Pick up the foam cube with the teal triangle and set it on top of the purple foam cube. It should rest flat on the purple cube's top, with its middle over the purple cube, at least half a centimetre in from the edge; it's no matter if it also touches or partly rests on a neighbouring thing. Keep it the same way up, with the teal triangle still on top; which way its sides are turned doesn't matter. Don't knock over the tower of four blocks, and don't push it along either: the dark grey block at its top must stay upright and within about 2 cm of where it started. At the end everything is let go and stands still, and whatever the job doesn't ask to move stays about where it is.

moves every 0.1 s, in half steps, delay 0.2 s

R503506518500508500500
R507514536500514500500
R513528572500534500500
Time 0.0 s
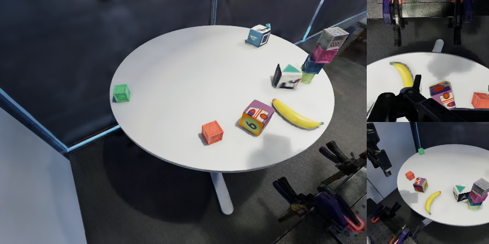C552 R585558309500600494412497453088e645460214

R520540602499552498500
R523546620499566496500
R523550626496574495500
R519550621496576495500
R515548616497578497500
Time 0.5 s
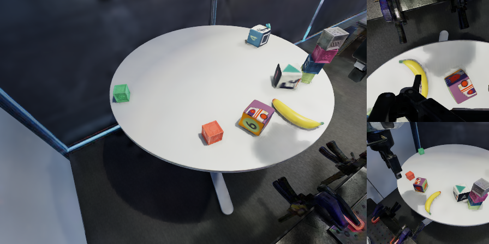C552 R588563322498600496403497477088e637456222

R513546611497580497500
R511542605499580496500
R508542600499580498500
R505542597499580498500
R506542594499580498500
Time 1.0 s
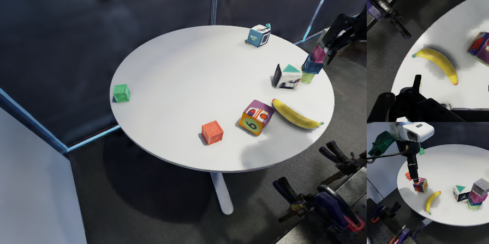C552 R592572341499600497403499526088e627451242

R506542594497580499500
R506544594497580499500
R507544596500580500500
R507548596500580500500
R508550598499580498500
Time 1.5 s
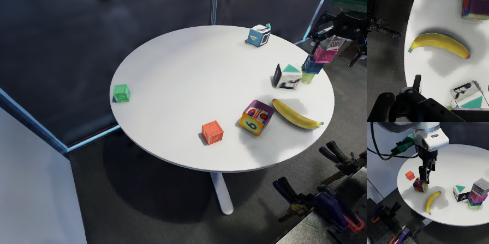C552 R594579357499600498428500569088e621452260

R510552599499580498500
R512556603499580498500
R516562609499580498500
R521568614499580498500
R523578622499578496500
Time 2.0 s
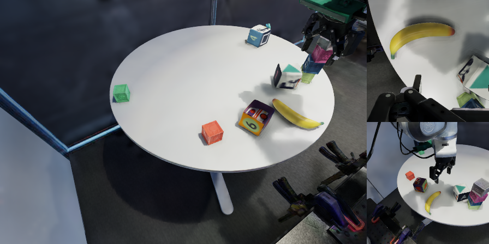C552 R596587373498600499470500595088e618457277

R521586627499574496500
R516586618499554498500
R509584608500536500500
R504570582500522500500
R501554564500512500500
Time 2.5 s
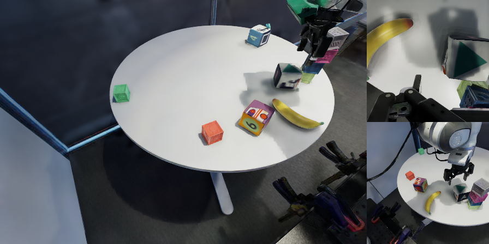C552 R601600393500600500512500599088e615467295

R499532541501508502500
R497514525
R497504514
R498498507
R498498505
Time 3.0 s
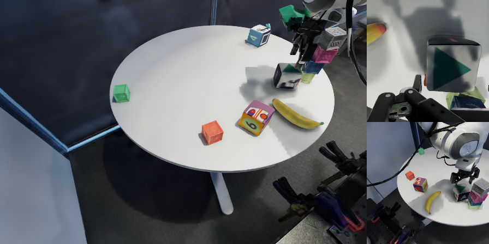C552 R602609401501600500518500598088e613475305

hold
hold
hold
hold
hold
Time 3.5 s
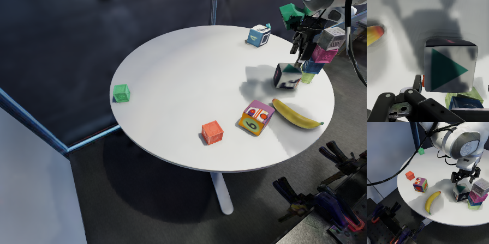C552 R601608402500600500520500598088e613476305

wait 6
R502504499
R500508500
R500516500
R499522503
R498532505
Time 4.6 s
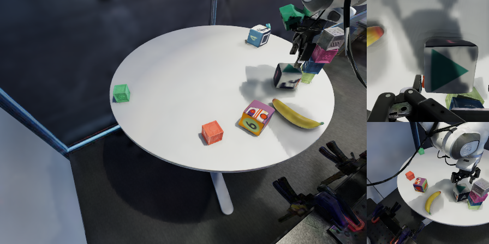C552 R601609402500600500520500598088e613476305

R499540509
R497544510
R499548509
R499546509
R498544507
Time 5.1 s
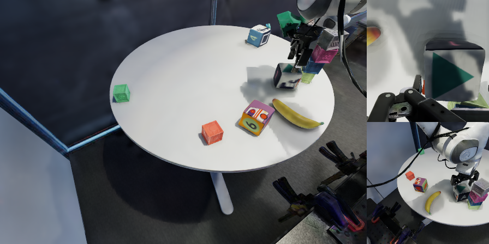C552 R601615402500600499520501598088e612479308

R497538508
R497532508
R497524508503498501460
R497516508503498501460
R498508505503498501460
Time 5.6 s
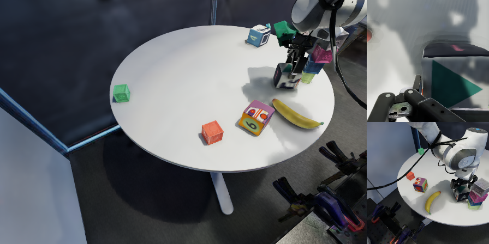C552 R602622402500600499521501598087e611483311

R498504505503496501460
R497504503503496501460
R497504503503496501460
R494490502503498501460
R491478499
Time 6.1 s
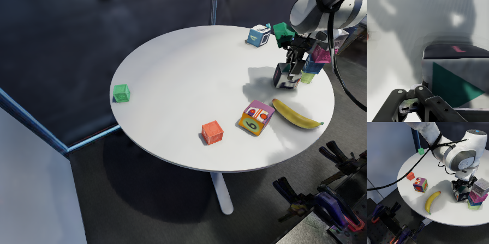C552 R601624403500600499521501598070e611484312

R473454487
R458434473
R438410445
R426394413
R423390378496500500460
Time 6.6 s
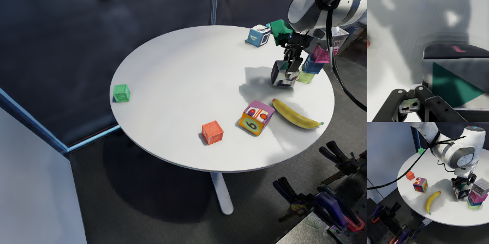C552 R597620404500600501519499598072e610482310

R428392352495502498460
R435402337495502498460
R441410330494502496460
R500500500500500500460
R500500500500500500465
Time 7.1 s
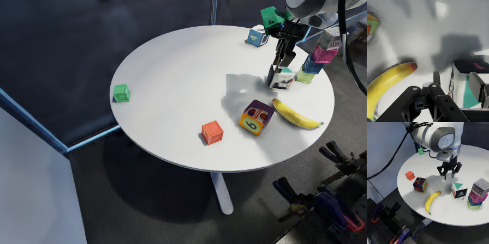C552 R579604388498600501519499598040e606470297

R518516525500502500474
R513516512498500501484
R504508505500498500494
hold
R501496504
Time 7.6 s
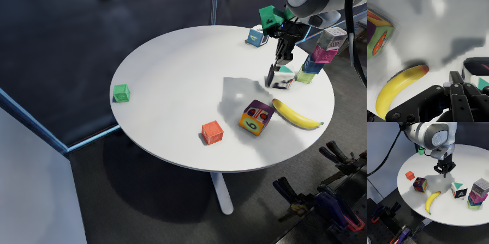C552 R577603385498600501521500598000e606467293

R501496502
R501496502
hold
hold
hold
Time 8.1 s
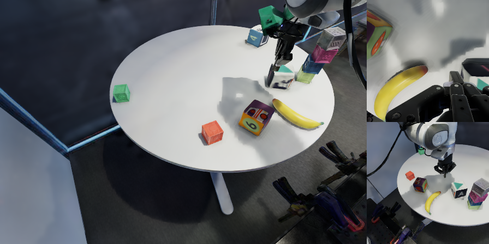C552 R577603385498600501520499598000e606468293

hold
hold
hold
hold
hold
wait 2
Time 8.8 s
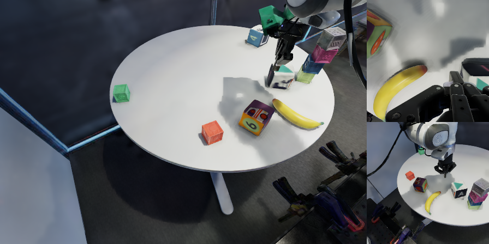C552 R577603385498600501520499598000e606468294

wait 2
R511500506500500500540
R519502516500500500540
R541502540499500498540
R557502559497502499540
R571510573497502497540
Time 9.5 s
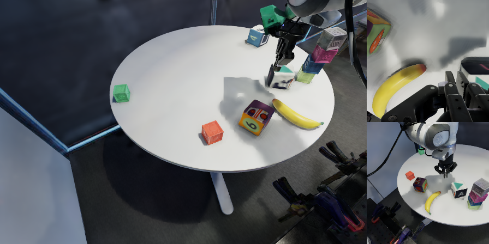C552 R578603386498600501520499598016e607468294

R578520581494502496540
R567534573492502495540
R552546563492500497540
R531550546492500497531
R517550532493500498522
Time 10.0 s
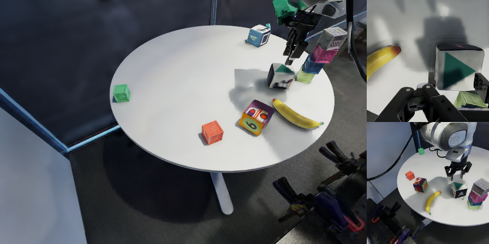C552 R592602398499600502521498598061e610471299

R505538518493500498513
R499524509496500500505
R498514505
R497508503
R499508503
